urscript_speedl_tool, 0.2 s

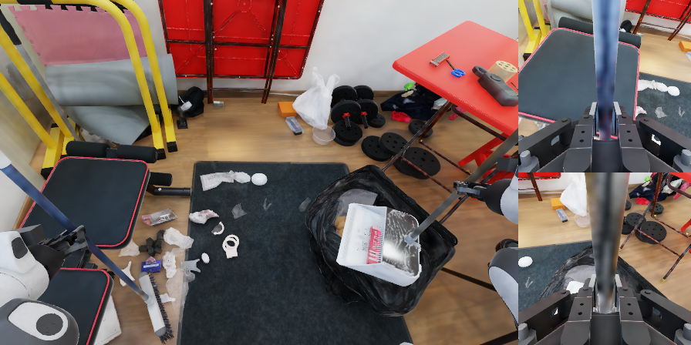R 574 451 338, 19 70 69, 98 -11 -15, 18. L -357 585 222, -7 65 76, 96 -15 22, 17. Camera 1197, 10 80 59, 99 -12 0

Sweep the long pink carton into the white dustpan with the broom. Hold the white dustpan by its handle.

speedl(in_tool([0.005, 0.094, 0.013, -0.16, -0.02, 0.05]), a=5) # right
rq_move(254) # right
speedl(in_tool([-0.013, -0.037, 0.013, 0.00, 0.00, 0.00]), a=5) # left
rq_move(255) # left
